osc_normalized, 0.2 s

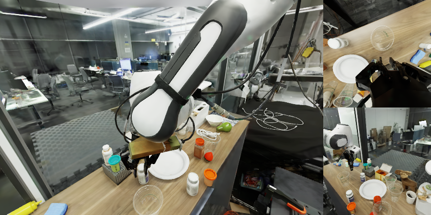R 563 202 153, 5 16 -99, 37 91 17, 27. Camera 267 383 541, 64 -66 -40, -73 -68 -5

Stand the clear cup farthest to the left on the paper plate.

[-0.104, -0.019, -0.012, 0.023, -0.004, 0.016, 0.34]
